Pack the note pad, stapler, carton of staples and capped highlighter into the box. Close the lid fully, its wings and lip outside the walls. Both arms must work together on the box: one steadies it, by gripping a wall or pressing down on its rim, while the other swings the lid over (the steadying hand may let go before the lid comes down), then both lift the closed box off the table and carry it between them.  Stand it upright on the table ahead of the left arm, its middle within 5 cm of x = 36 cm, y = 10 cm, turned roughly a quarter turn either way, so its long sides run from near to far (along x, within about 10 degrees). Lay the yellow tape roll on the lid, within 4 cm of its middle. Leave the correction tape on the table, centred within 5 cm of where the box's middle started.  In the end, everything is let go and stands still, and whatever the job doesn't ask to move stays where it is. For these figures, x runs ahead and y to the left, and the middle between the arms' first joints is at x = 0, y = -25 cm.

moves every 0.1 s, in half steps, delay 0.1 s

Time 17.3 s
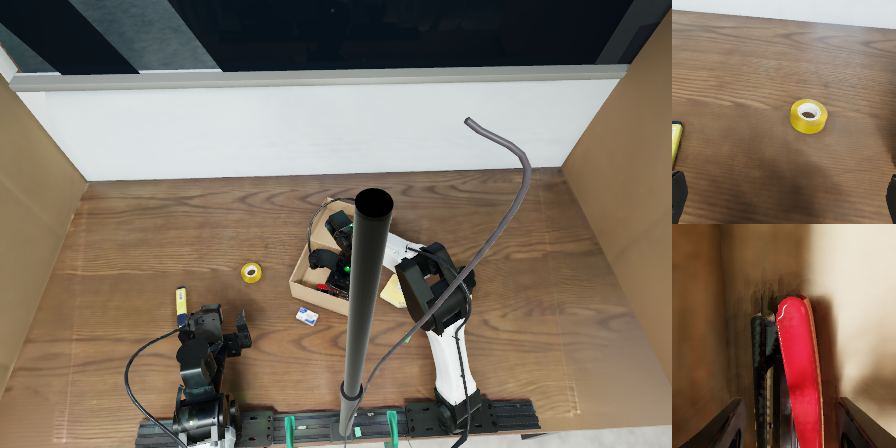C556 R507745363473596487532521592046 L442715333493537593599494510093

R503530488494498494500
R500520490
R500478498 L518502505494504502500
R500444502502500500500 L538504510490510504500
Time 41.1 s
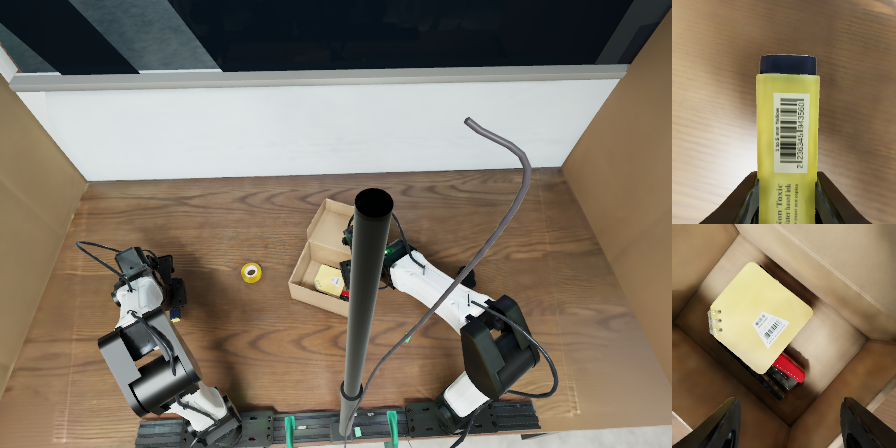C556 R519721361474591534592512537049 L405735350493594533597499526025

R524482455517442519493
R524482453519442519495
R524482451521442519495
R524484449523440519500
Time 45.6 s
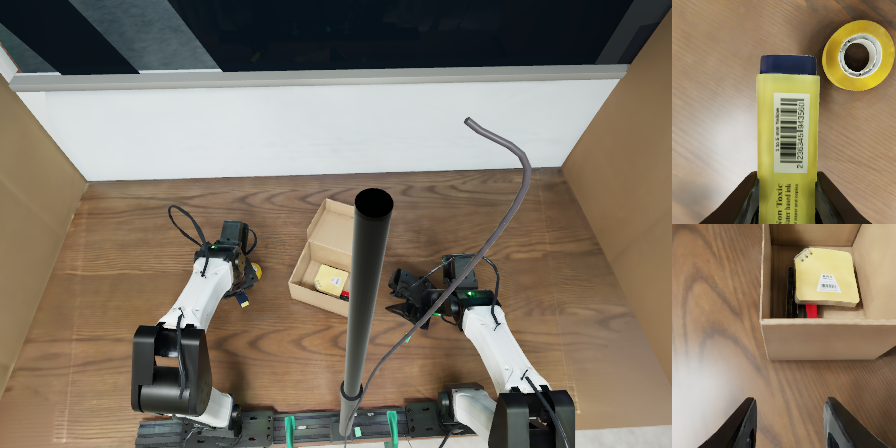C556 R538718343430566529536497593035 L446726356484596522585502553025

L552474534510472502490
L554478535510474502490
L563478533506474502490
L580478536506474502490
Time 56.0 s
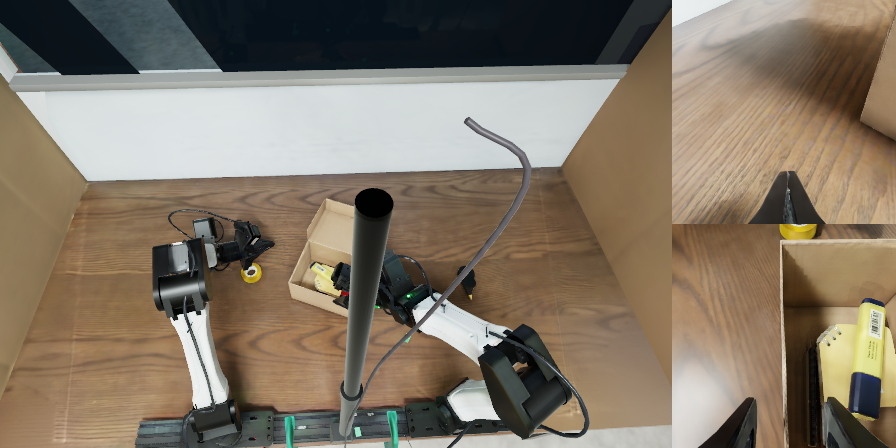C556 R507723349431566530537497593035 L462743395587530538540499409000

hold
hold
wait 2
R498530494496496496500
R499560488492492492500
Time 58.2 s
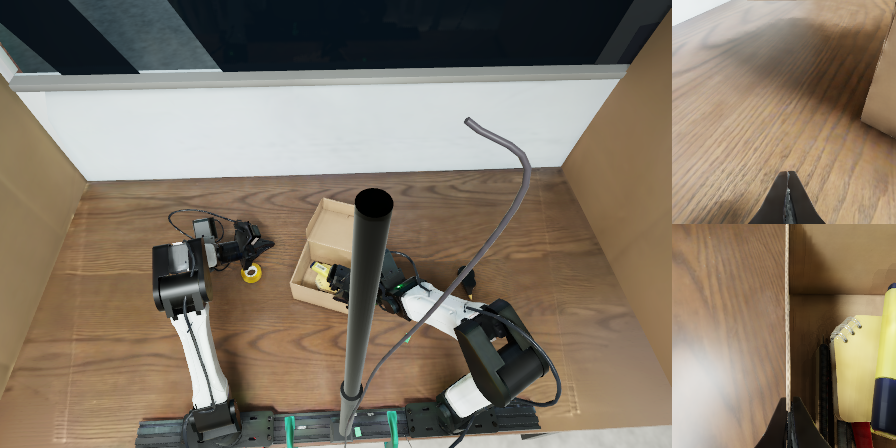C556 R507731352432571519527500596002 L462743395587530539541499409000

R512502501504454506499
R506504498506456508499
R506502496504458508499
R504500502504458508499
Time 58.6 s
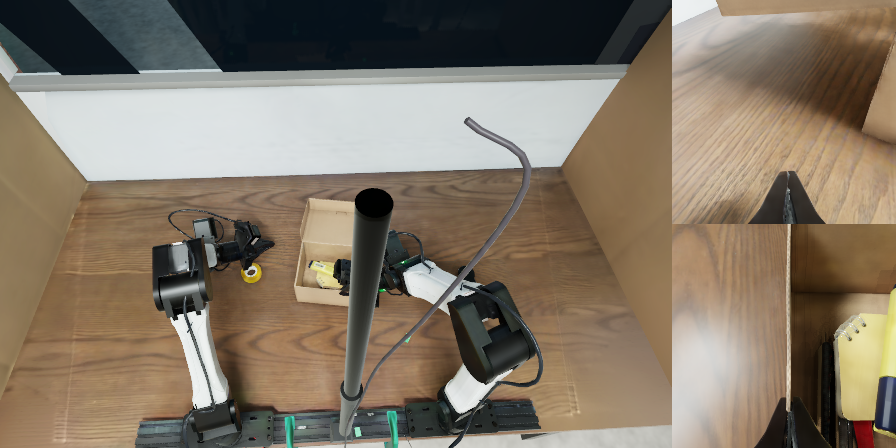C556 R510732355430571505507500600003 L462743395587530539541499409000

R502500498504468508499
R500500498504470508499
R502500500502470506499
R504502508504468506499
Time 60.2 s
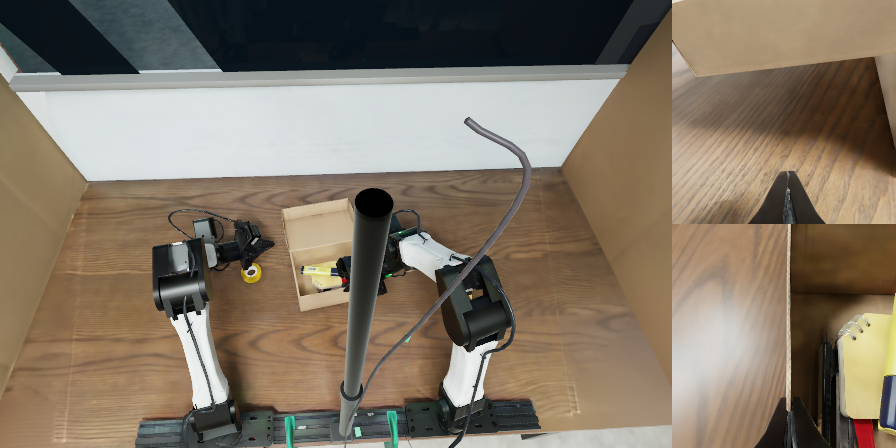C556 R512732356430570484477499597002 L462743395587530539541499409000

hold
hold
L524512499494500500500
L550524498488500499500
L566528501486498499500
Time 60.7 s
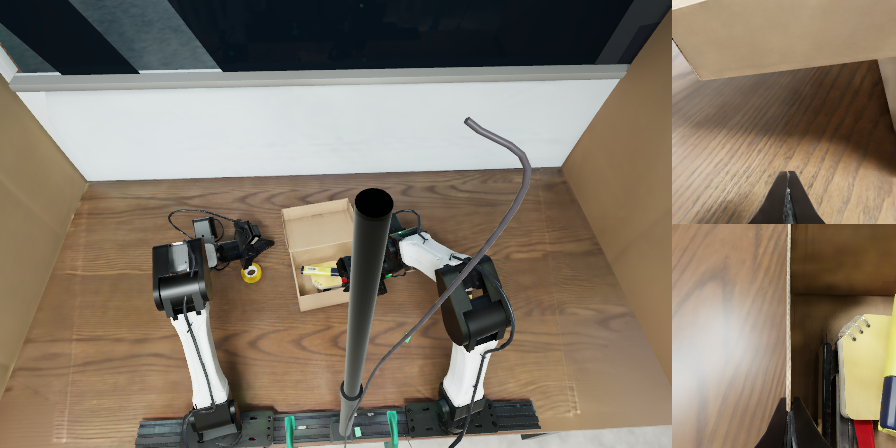C556 R512732356430569484477499597002 L462742396587530540541502409000

L578536498480500497500
L570534501478498497500
L557526513482496497500
L531490517490496498500
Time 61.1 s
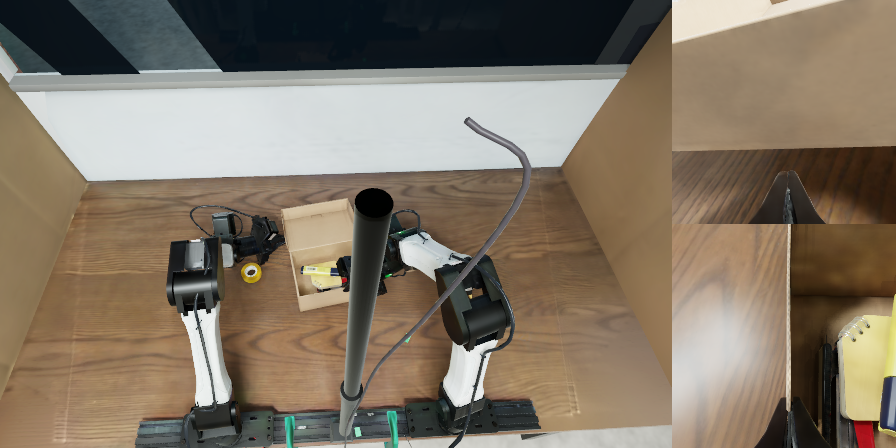C556 R512732356429569484477499597002 L474743399588530538539502408000

L509454520494496498500
L495436522
L493424522504500500500
L495412524508502500500
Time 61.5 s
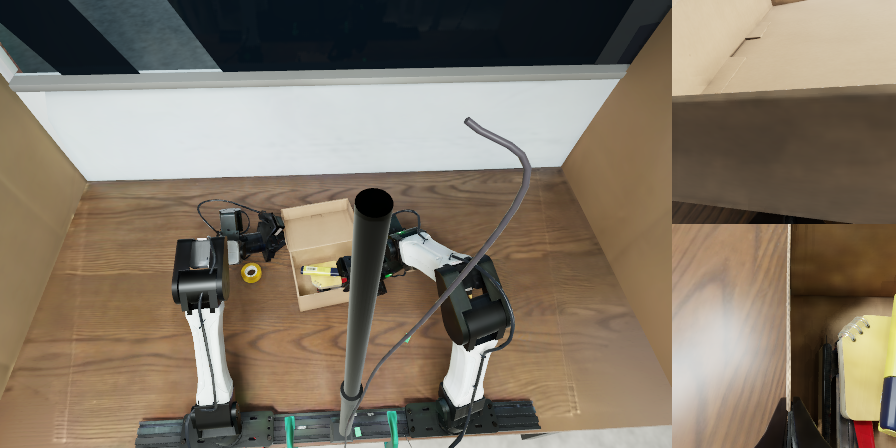C556 R512732356429569484477499597002 L477742401588532536539495408000

L495392522512504501500
L497378516514504501500
L500370498516506503500
L503366484516508505500
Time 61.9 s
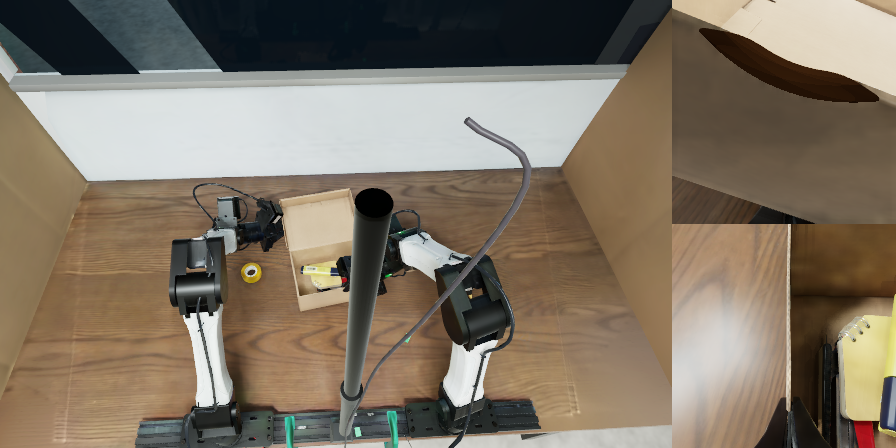C556 R512732356429569484477500597002 L477732403588534534539490408000

L505384482518508505500
L507392472520508505500
L512402457516508505500
L512414453514506505500
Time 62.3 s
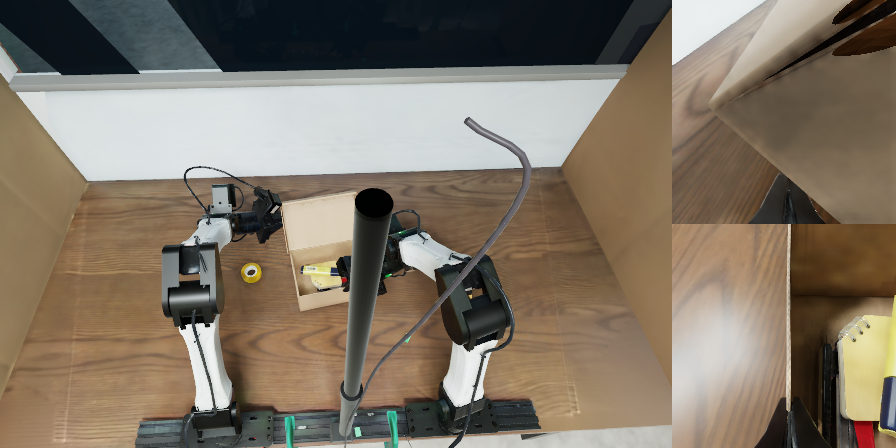C556 R512732356429569484477500597002 L477718400588535532537492407000

L515426439514506507500
L518448419506506506500
L517472429502506506500
L519484435504504506500
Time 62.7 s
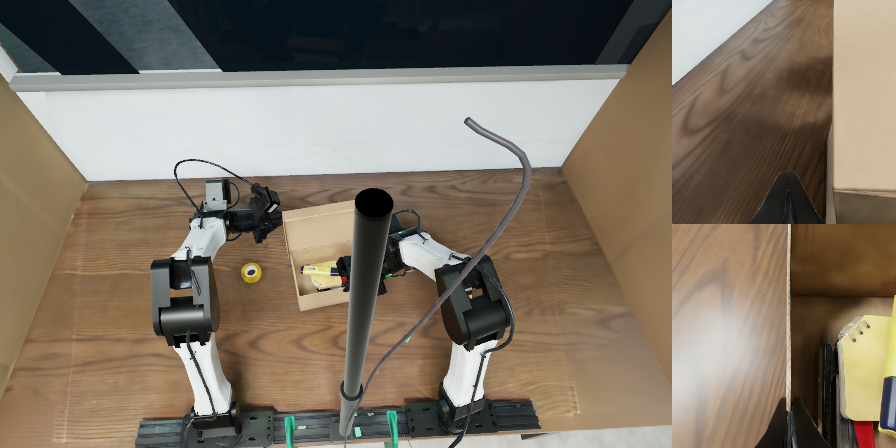C556 R512732356429569484477500597002 L478707392588536532535496407000

L517492435502504506500
L515498445
L510496464
R502502498500500498523 L507500476
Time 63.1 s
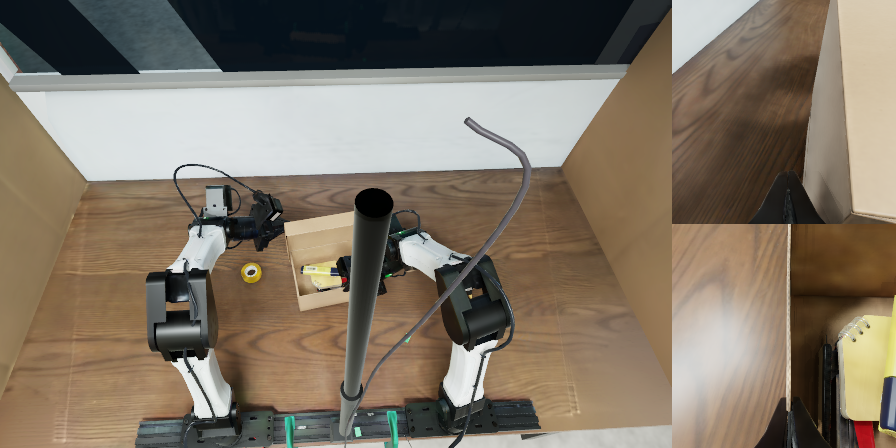C556 R512732356429569484477500597002 L480705386587537531534497406000

R502500498500500498523 L505504476
R502498502502500498515 L507504476
R498494508 L507502476
R498462508 L505498484
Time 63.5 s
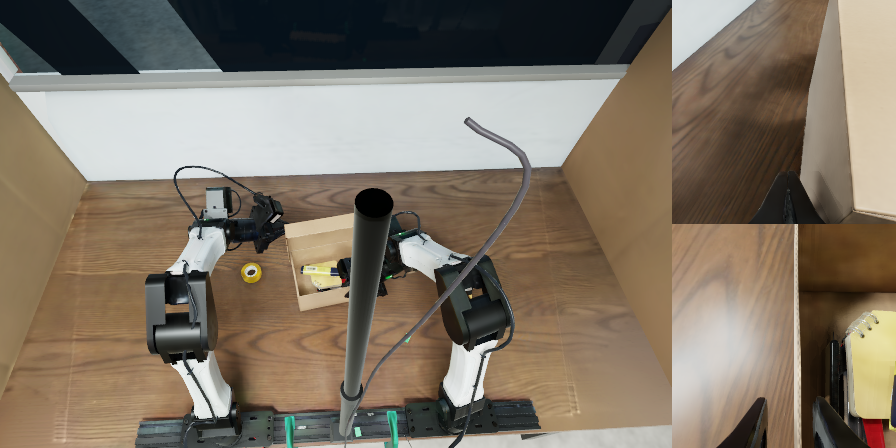C556 R512733355430569483477501597024 L480705384587538530534497406000

R500432508506500502500 L502498490
R497418514512500505500 L502500494
R491408522518500507500 L502502496
R491412520516498507500 L500502498
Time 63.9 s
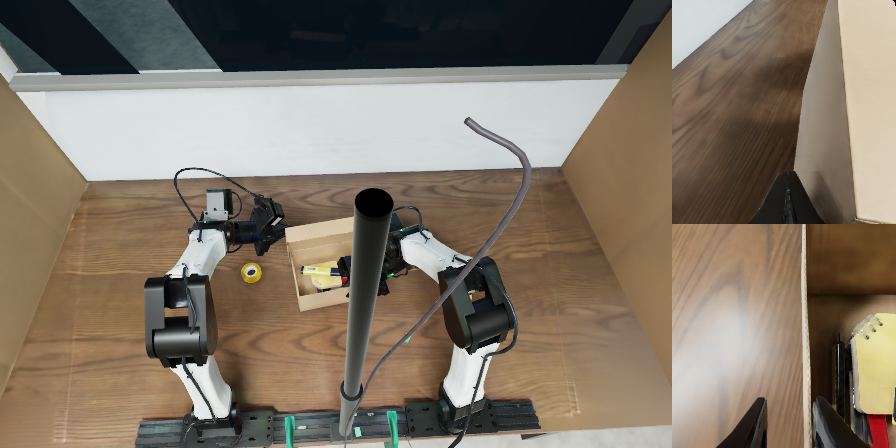C556 R513728354431570481477504597024 L480705382587538530533498406000

R502442490512500505500
R514470463510500504500 L500500498
R518484447506500504500
R525492439502504502508 L500498494500500502500
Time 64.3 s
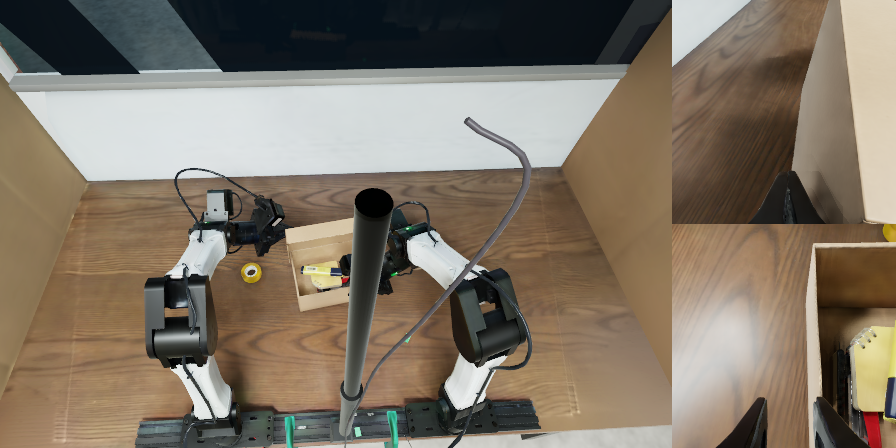C556 R514722350431570483478502597024 L480705382587538530533498406000

R531492437504508500508 L503500488
R533488439504510498500 L503500486
R528478465506522500510 L507504474498500504500
R521474487506532500510 L510506464498500506500
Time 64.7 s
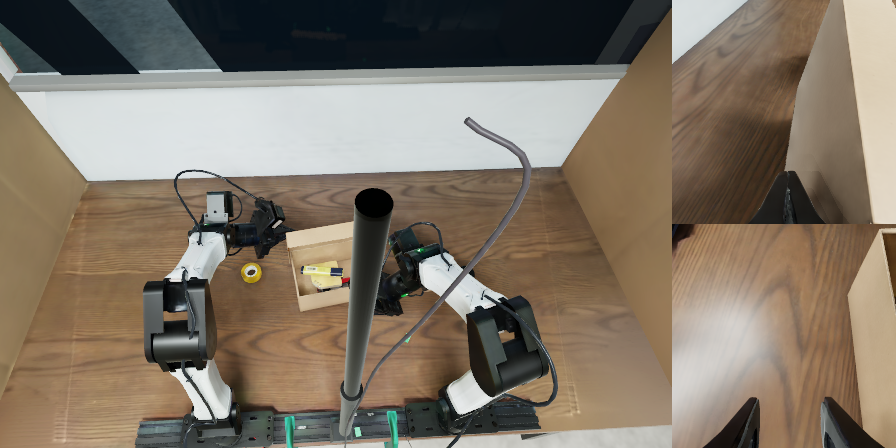C556 R519722339431571485480501598034 L481705380587539530533498406000

R518474499502540502513 L517518445496500510500
R516476505500544502509 L521528433494500510500
R514484507496536502505 L516526451494498508500
R514484509494538502509 L512536459496498510500
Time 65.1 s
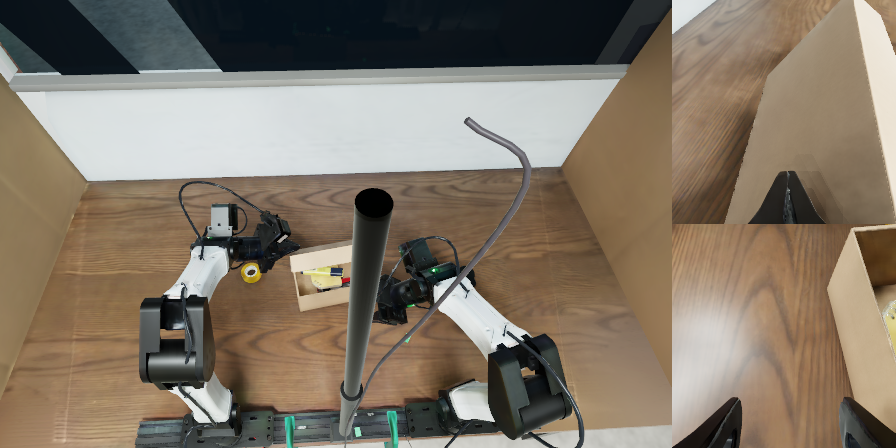C556 R522719338429571500496495600050 L484707370586543528532497405000

R513484513496540504509 L512548459496498510500
R512484509496532504505 L510542466496498508500
R514482509496534506509 L509550472496498508500
R514484511498538508509 L509560474496496510500
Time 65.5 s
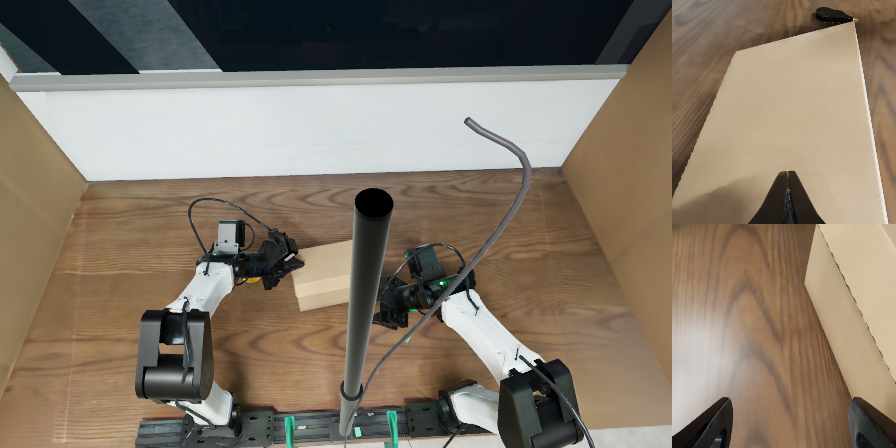C556 R523717339430570512512495599061 L486713362584548527532498405000

R512486509498532508500 L507552478494496508500
R516484509498534510510 L505562484490496508500
R519484513498538510509 L502568494490496508500
R518486511498532508500 L502560494488496505500
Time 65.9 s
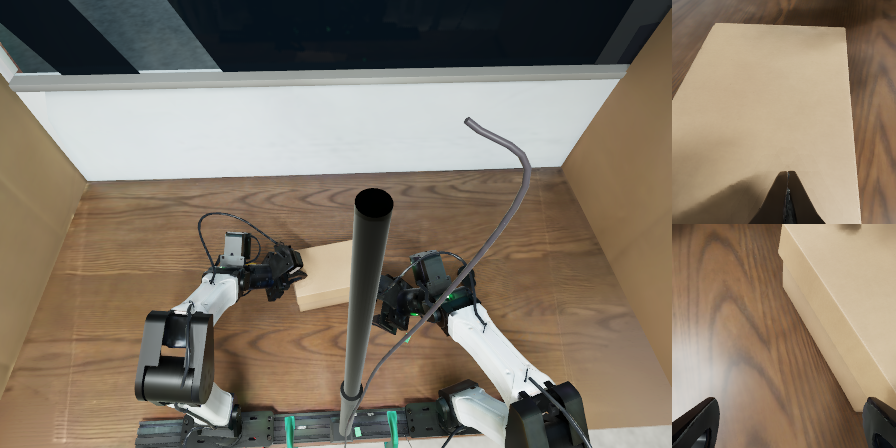C556 R525716340430568523527495596074 L488721359582551527531500405000

R523484515500534510510 L500554496486496503500
R529484517499538512510 L498540500490496502500
R543498524500538508507 L500522508494498500500
R551512532502536502500 L497510512498500500500
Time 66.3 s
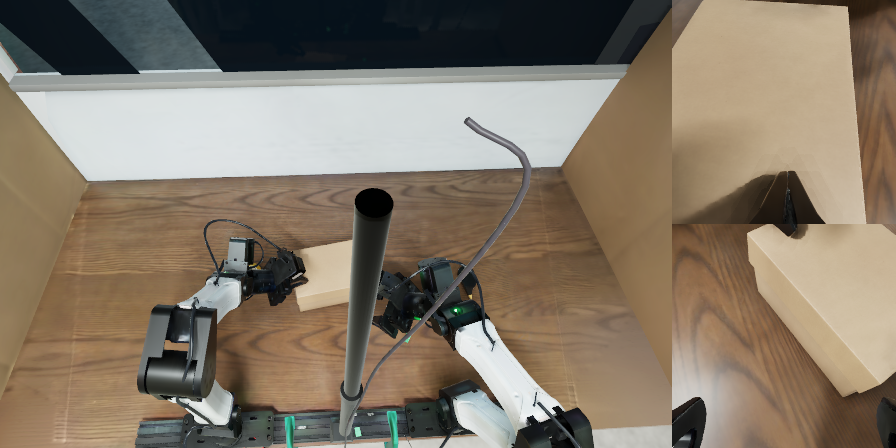C556 R529714341432564536542495590086 L488726358581553527532500405000

R536536536502536500500 L491482520500502500539
R521548531504536502500 L485454529502506500539
R511540521500530504500 L488450534506508500524
R501544516498532506500 L475458565514518503540
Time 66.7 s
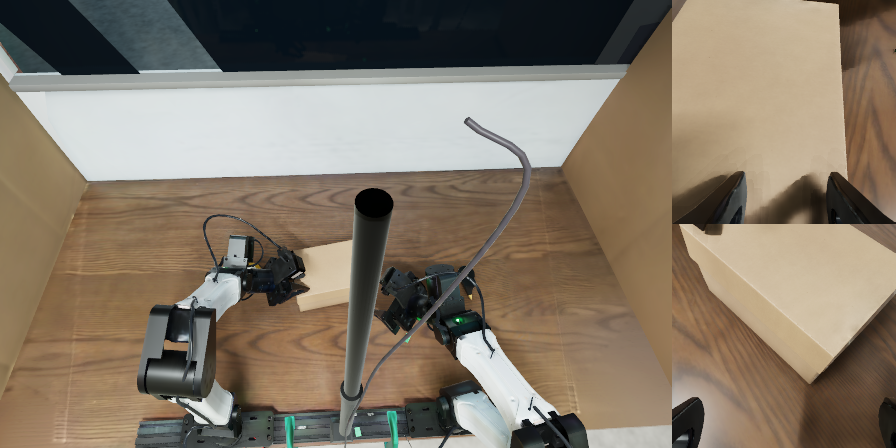C556 R534720347439562549557492582087 L487724357580555523530496405038

R491544522502534510500 L464480576508528504540
R491546514496530510500 L464492578512528505530
R497552512492532510500 L455506572522530505511
R495544516498532510500 L443514559522530505506
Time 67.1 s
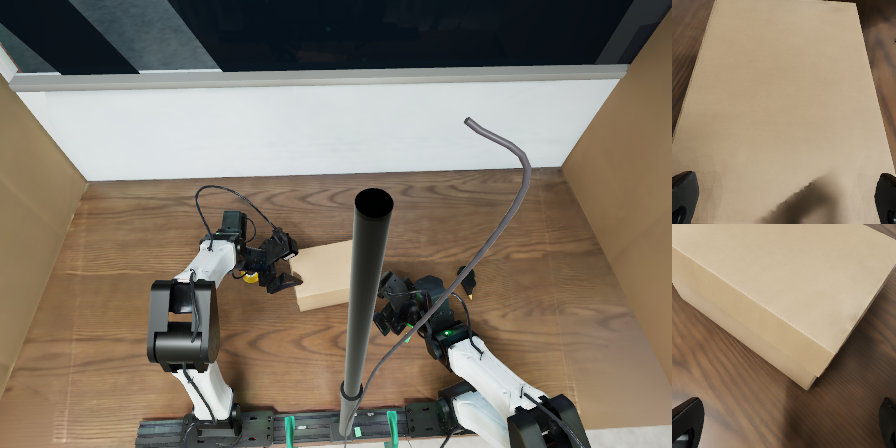C556 R532726349443557559567491574087 L482721365580559512520493402085

R491548518499532512500 L431526565520532505500
R500540510496526508500 L449522554520524503500
R500540510494526508500 L472544545520524501500
R493536516501526512500 L491564532514522501500
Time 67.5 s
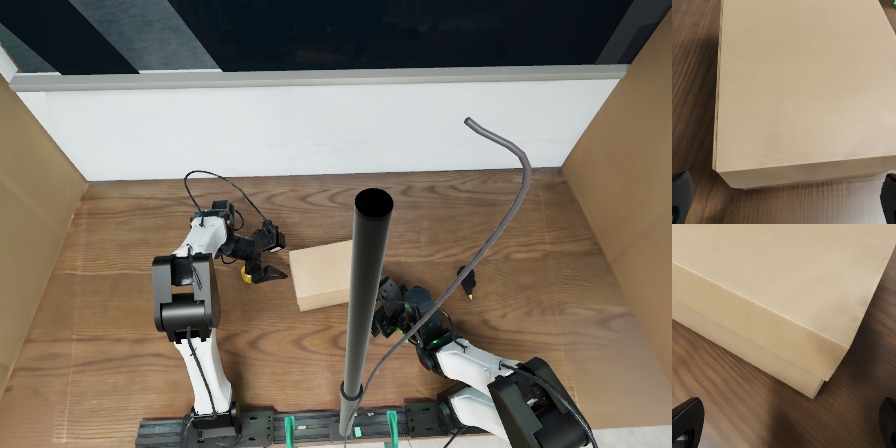C556 R530732351447553566575494566087 L474724371579561504508496400088

R489542518501526512500 L495582528506522500500
R500546508494524506500 L495572522502516500500
R499538512494522506500 L501556516502512500500
R493526518500518508500 L505544514504508498500
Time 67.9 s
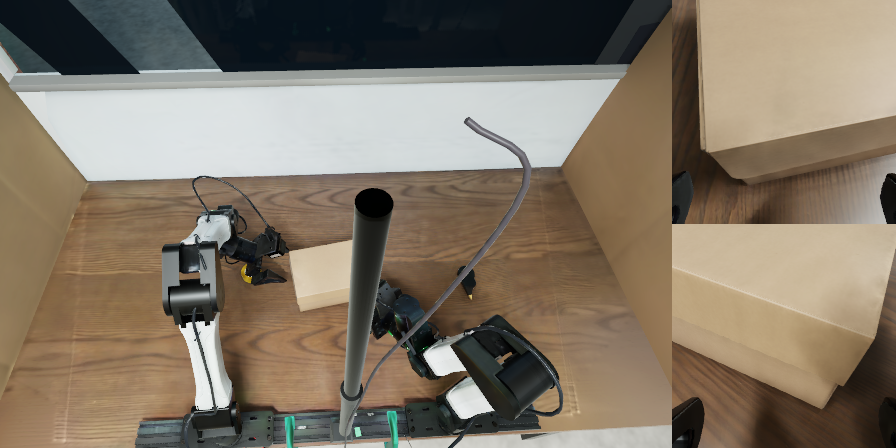C556 R527738353450548572581496558087 L473735373579561497498497400088

R491528516500516506500 L507542512502506498500
R491524512500514506500 L512542511
R491514514502512506500 L512540509
R491510514502510506500 L510538504
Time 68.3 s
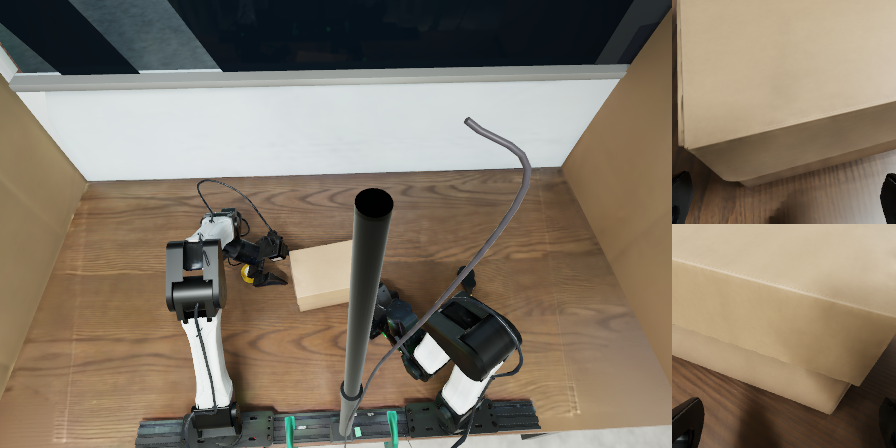C556 R526742355453546575584498554087 L474739374579561496495500400088

R489506516502508506500 L508540500494502498500
R487504517502508506500 L508544494490502498500
R485502519504508506500 L508546492490502496500
R483498519506506506500 L508540494492502496500
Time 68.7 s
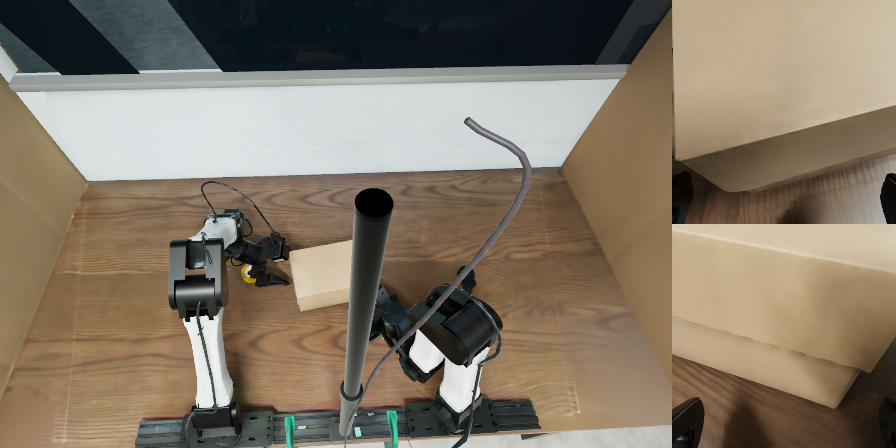C556 R525745355455547576586499551087 L475741374579561495494500400088

R487496517504506506500 L506534496494500496500
R489492516504504504500 L504530496494500498500
R489488516504504504500 L504528494492500498500
R489488514504504504500 L504526494492500498500
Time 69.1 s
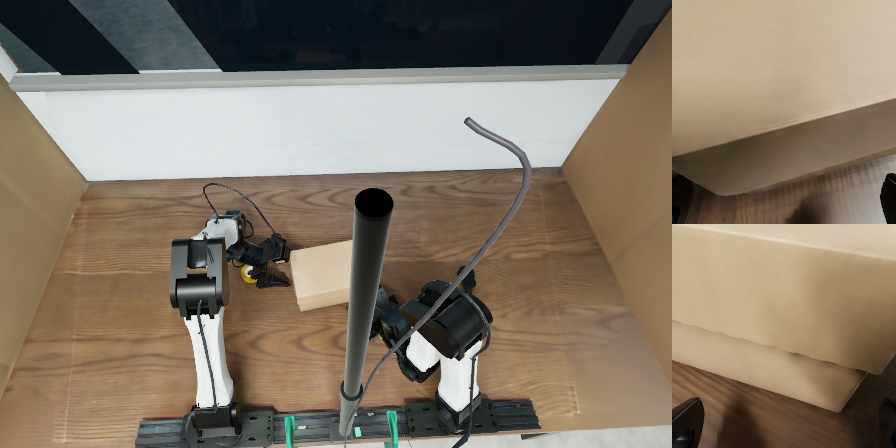C556 R525746356456546577587499550087 L475743374579561495493501400088

R489488514504502504500 L504526496492500498500
R492490510 L502526496494500498500
R496494506 L502520496494500498500
R498496504 L502510500
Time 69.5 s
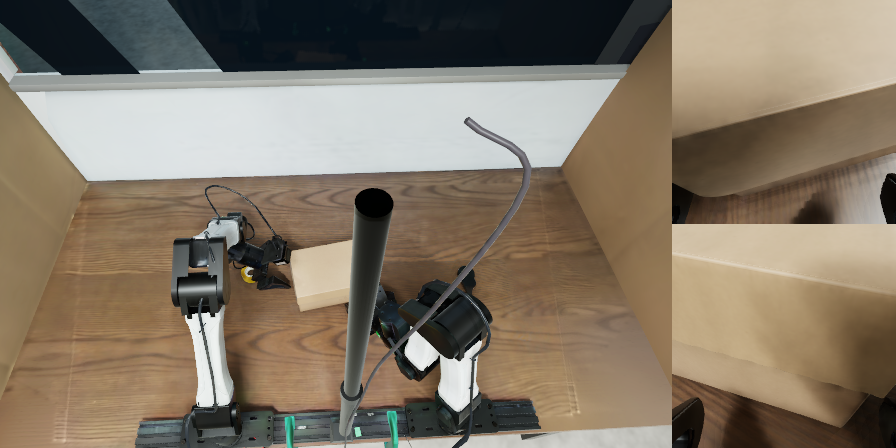C556 R524745357456545578587500549087 L475745373579561493493498400088

hold
hold
L502496504
L502496504
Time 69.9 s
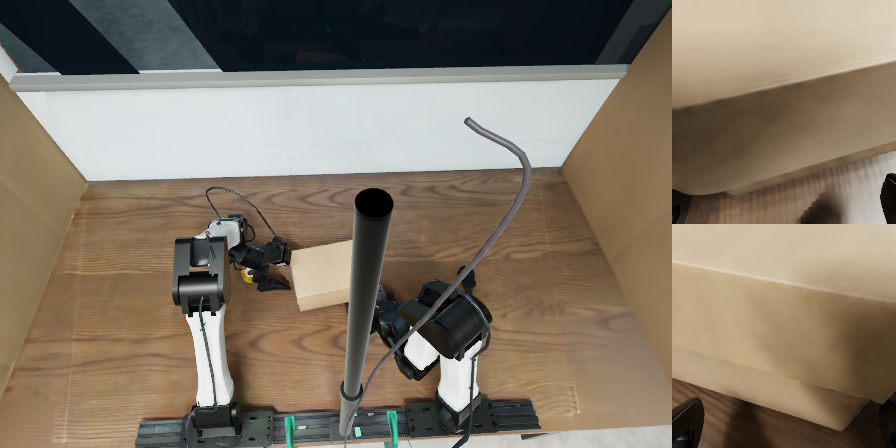C556 R524745357456544578587500549087 L475746373579561492493497400088

L502496504
L502496504
L500496504
L500498502
L500498504
L500498504
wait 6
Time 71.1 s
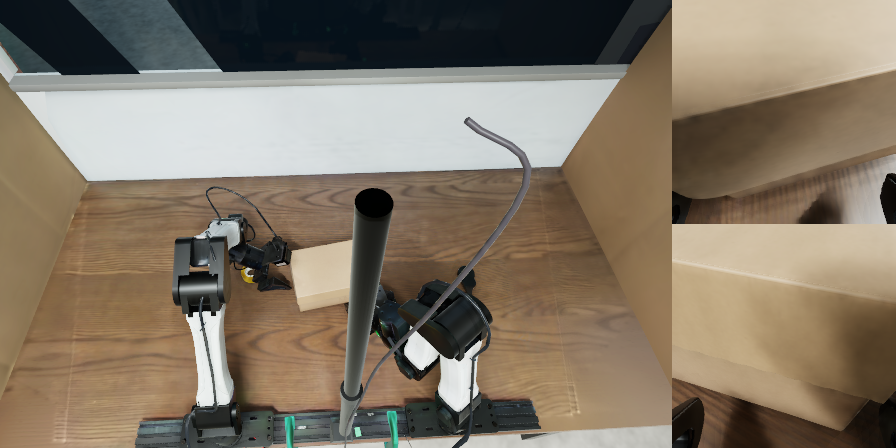C556 R523745357456544578587500549087 L476746373580560493493497400088

R488502507 L506498494502498498500
R475504517 L515498487504498498500
R465502516502498502500 L525496473498498494500
R468506509500496504500 L534488462490500492500
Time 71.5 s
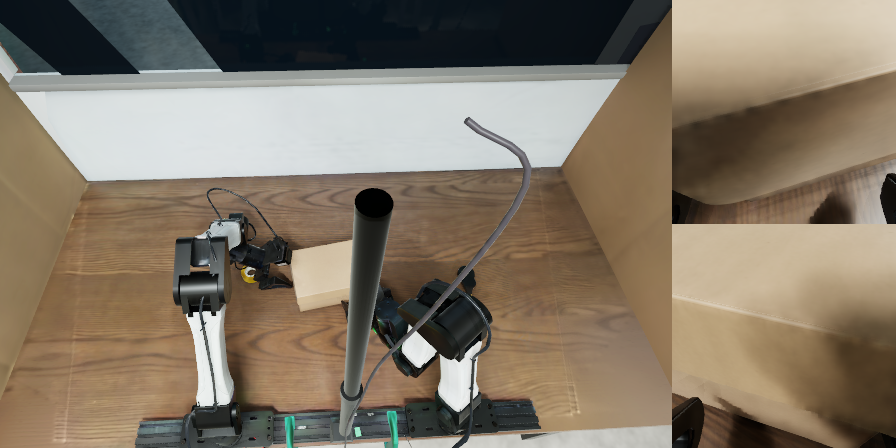C556 R521743360455542579587500549087 L477747374580560495492502400088

R466512502500492506500 L540476466488500489500
R454510500501486512500 L546470468489502485500
R448508500499484514500 L552468464489502483500
R440506495499480514500 L558468463489504479500
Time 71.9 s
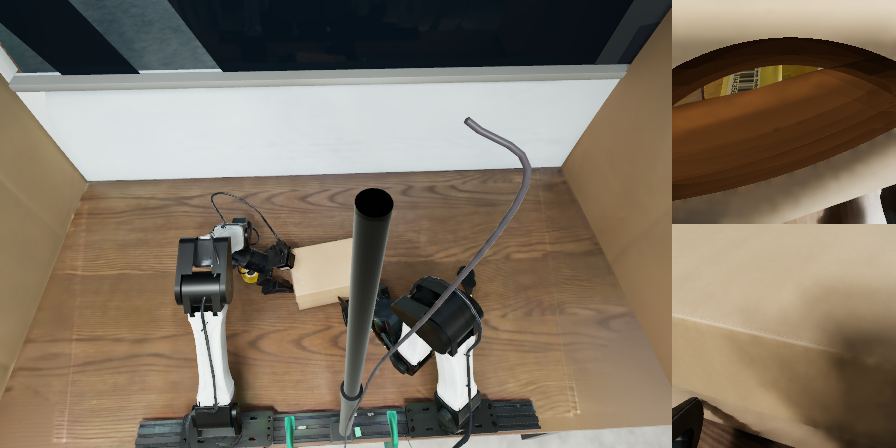C556 R519743362456539581588500548088 L478748372580559494492500400088

R442500493497478512500 L558464463487504479500
R442496493497478512500 L558458463487504479500
R442468495497478512500 L560438465487504477500
R440442495499480514500 L562418467489504475500
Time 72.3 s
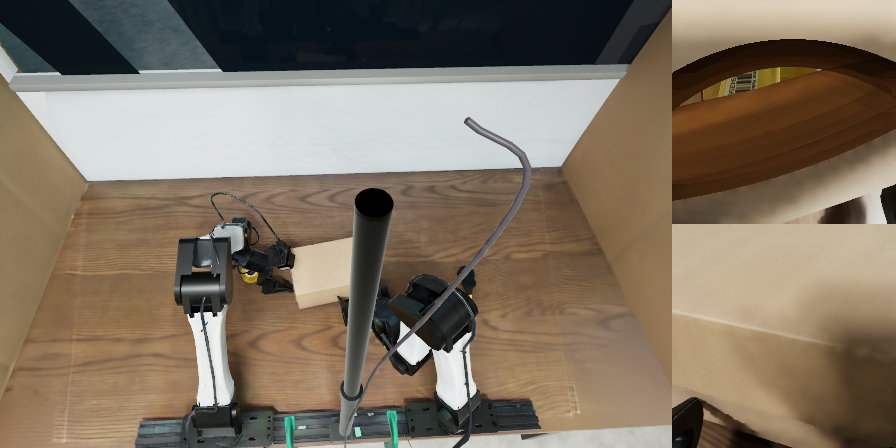C556 R519743362456538581588500548088 L478748373580559494492501400088

R442412493501480514500 L562396467489504475500
R444386495507480518500 L561378473493504476500
R444376501513480521500 L559370481499504476500
R442380505515480521500 L557374487503504476500
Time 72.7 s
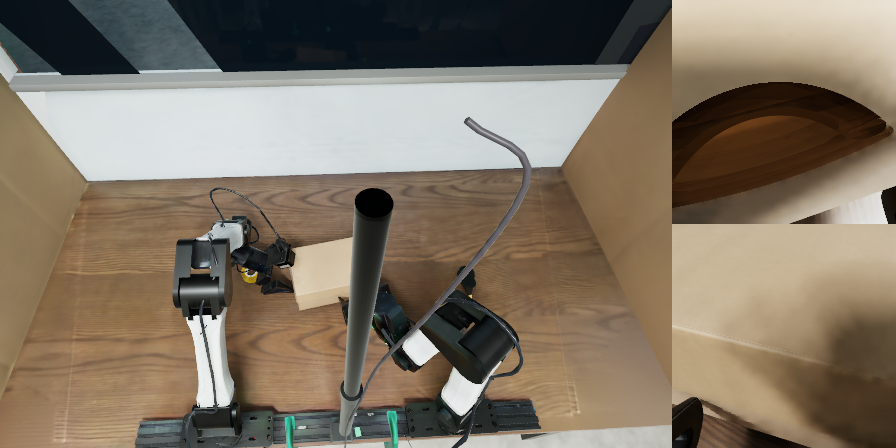C556 R520738360457545578588501548088 L479742370580559491492495400089

R442404507513480521500 L555400489503504476500
R442426505513480521500 L555420489501504476500
R442440505511480521500 L555434487501504476500
R442444505509480518500 L555438487499504476500
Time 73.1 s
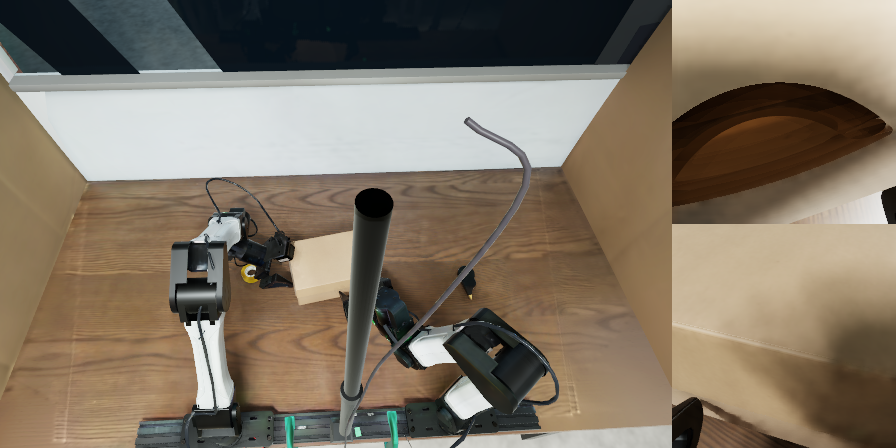C556 R520732360457544579588500548088 L479736370580559492492496400089

R442444503509480518500 L555438485499504476500
R442444505511480521500 L555438487499504476500
R442444505511480521500 L555438485499504476500
R442446503509480520500 L555440485499504476500
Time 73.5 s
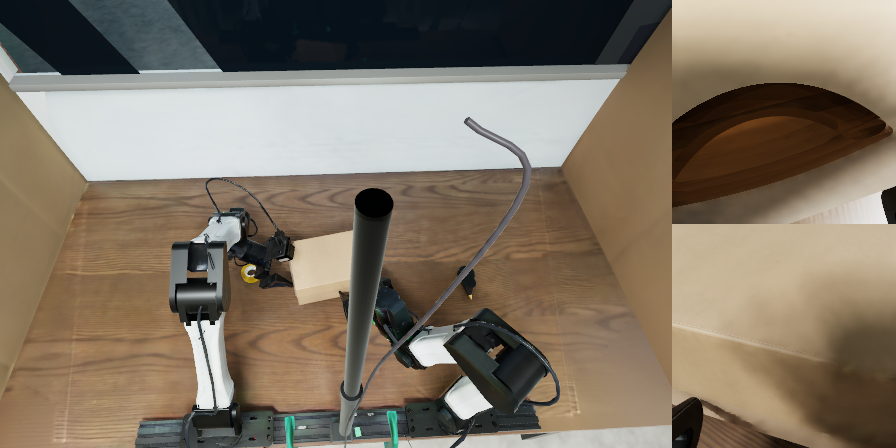C556 R520731360457544579588500548088 L479736371580559492492497400089

R442446503509480518500 L555440485499504476500
R442446503509480520500 L555440485499504476500
R434446505511474521500 L545440480499498476500
R426446505511470521500 L535440478499494476500
R406448504513458519500 L512440466499484474500
R388452503511448521500 L490444455497474474500
R372456500511438521500 L474446449493468474500
R366460498511432521500 L468448446493464474500
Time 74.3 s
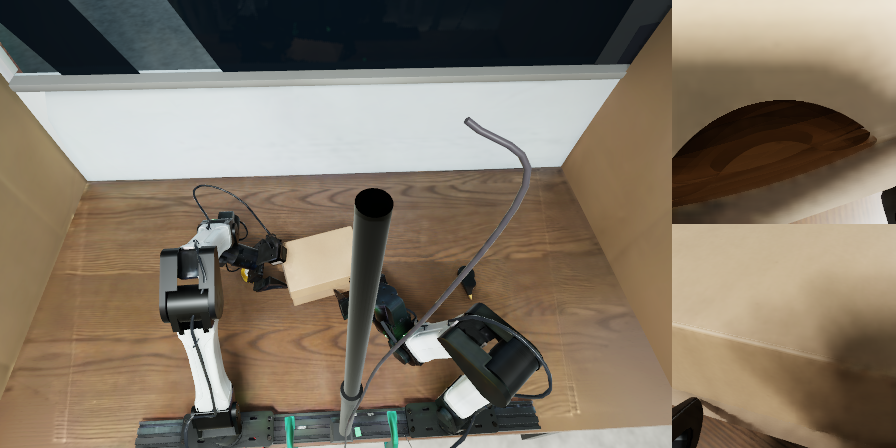C556 R515730362450541576583499556088 L473734369580559502502501400089

R386462493509442518500 L492450456491474472500
R384464487509438518500 L492452454491472472500
R379468482509434518500 L486454451493470472500
R389470479507440516500 L498454456495476472500
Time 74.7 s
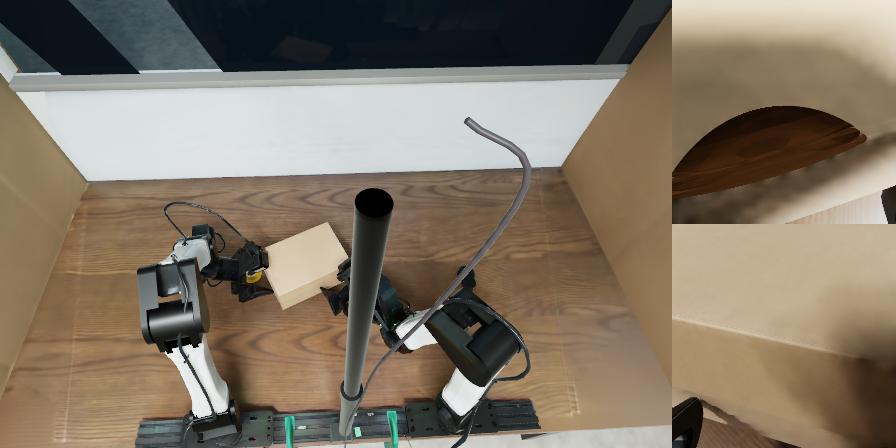C556 R505729365436538567572499569088 L462733364579559517520502402089

R385470473507438516500 L496454458495474470500
R379476470507434516500 L492456456497470470500
R361480466505424516500 L476458449497464470500
R358480459505420516500 L474456449499462470500
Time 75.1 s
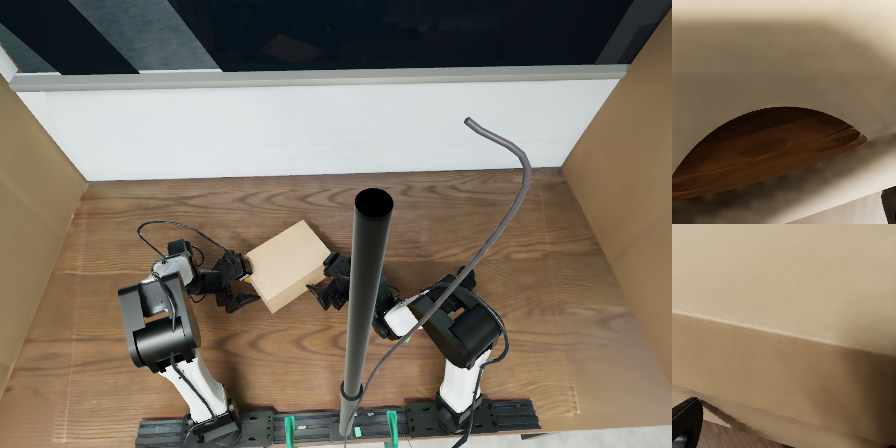C556 R494729368424535555558499581088 L452733359574559531537503407089

R358482453503420516500 L480456453501462470500
R360488447501420514500 L482460455501462470500
R361490439499420512500 L486462457501464468500
R361492433497418512500 L488464459503464468500
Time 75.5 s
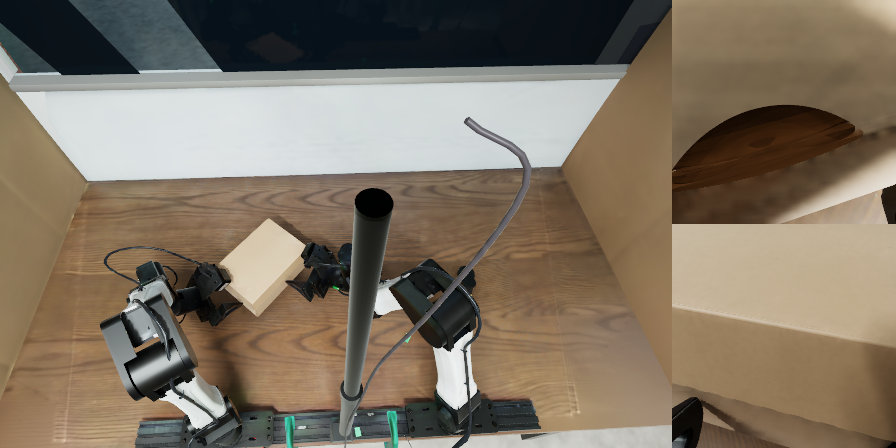C556 R478728371412531535537499593088 L440732353564559549559504419089

R387494427500432510500 L509464470503478470500
R388496421500432510500 L507464472505478470500
R382502418498430508500 L501468472507474472500
R392504415498436510500 L509470474509480474500
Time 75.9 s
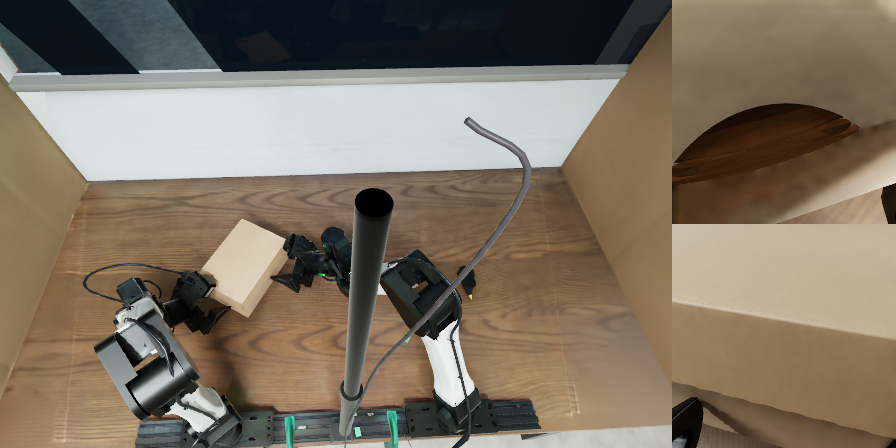C556 R466727374406530518519499598088 L432731349555558560573502432089

R392506415498434510500 L507470476509480476500
R386510417496432508500 L499472478509476478500
R396510413496438508500 L505474480509482478500
R396510411498438510500 L505474482509480480500
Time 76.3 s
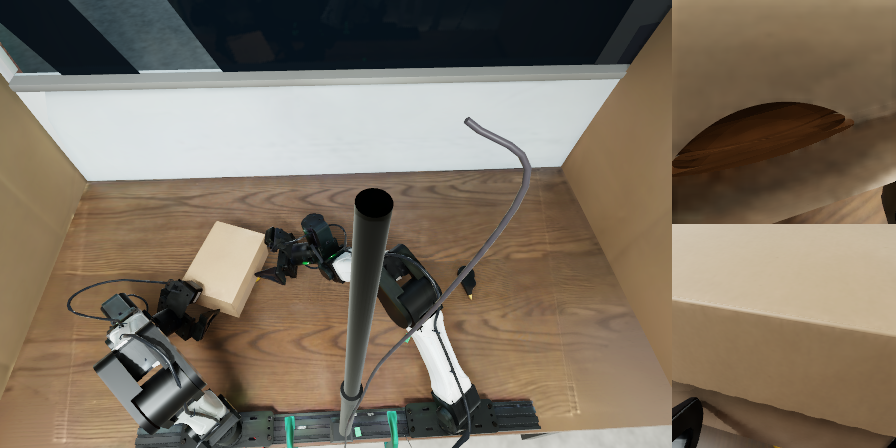C556 R454727376404529502502500600088 L425730346544558569584502445089

R390512413496434508500 L501478482509478480500
R398512409496438510500 L505478484509480482500
R404518407498440510500 L507486486509482482500
R406526408496440510500 L507494486509482482500
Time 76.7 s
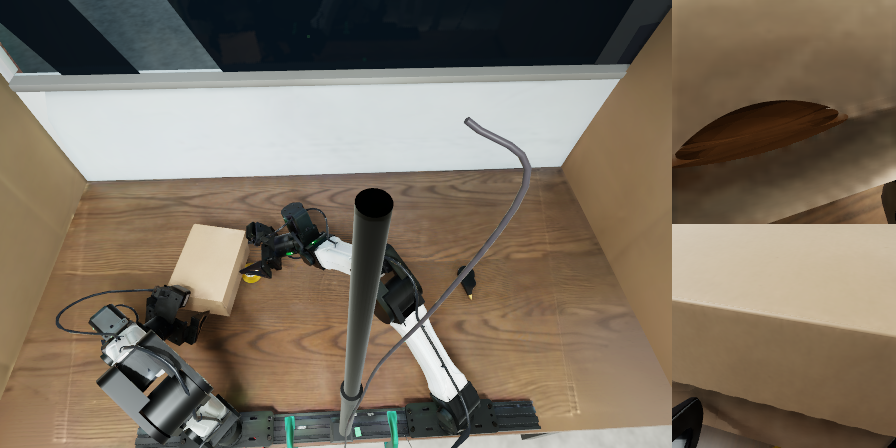C556 R444726377405529489488500599088 L419730344534558574590502457089

R410540406496444510500 L511508488509486482500
R426554402495450512500 L518522491509492484500
R447566401494458510500 L530532495507498484500
R457576400492462506500 L538542496507504480500
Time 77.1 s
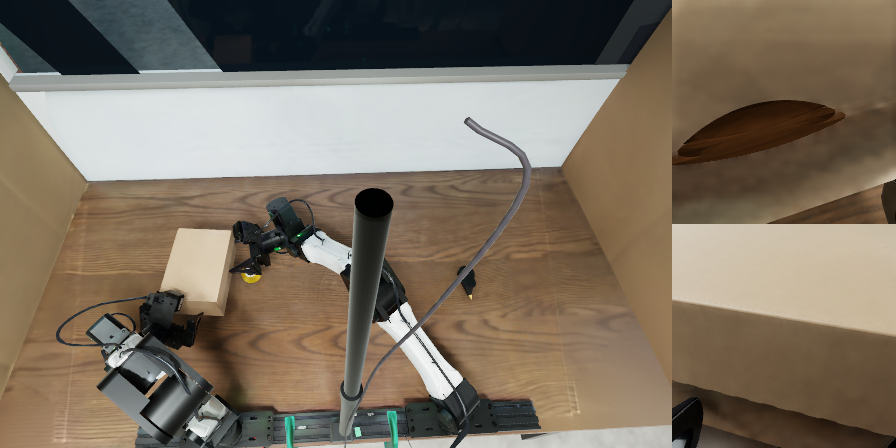C556 R435730379407528478476499597088 L414734342524557579595504468089

R463578398490464504500 L540540494505504480500
R465578398490466504500 L540536494505504482500
R465568398492466504500 L538524494505504482500
R467564400492468504500 L538518496505506482500
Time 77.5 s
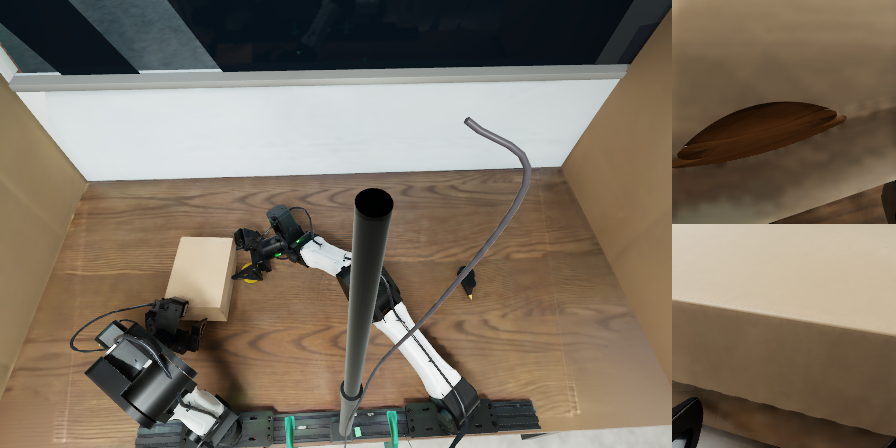C556 R435738379407529476475500597088 L414741342524558578595503469089

R476552423494474504500 L530510493503502486500
R485542445496482502500 L520504491502500490500
R494536462498486502500 L517500489500498494500
R499534476500490500500 L511500486498496496500
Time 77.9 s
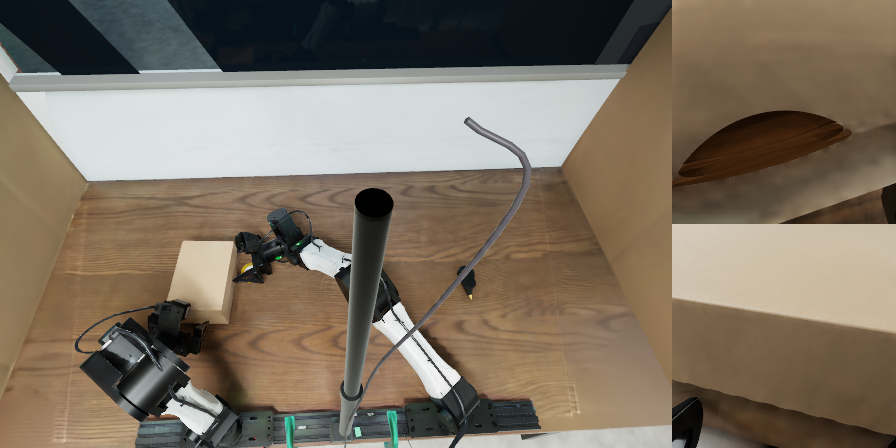C556 R435742378407529475474501597088 L414745341524559577595501470089

R505534486500494500500 L507502484496496496500
R508534492 L503502480496496498500
R514534497 L499500480
R516534503498496498500 L495498480
